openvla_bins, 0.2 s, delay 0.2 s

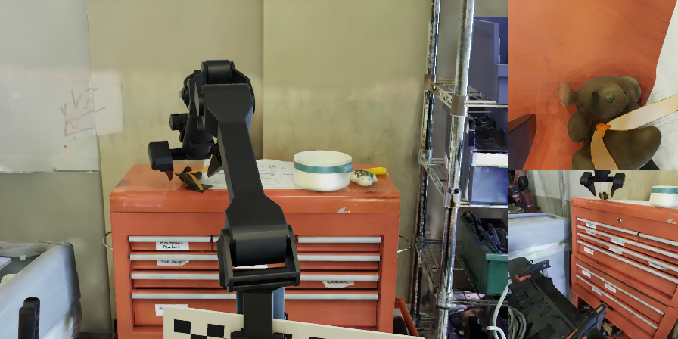R -137 10 1381, -22 62 75, 94 -8 34, 82. Camera 386, 0 -97 -26

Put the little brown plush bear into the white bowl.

127 129 128 127 128 128 0
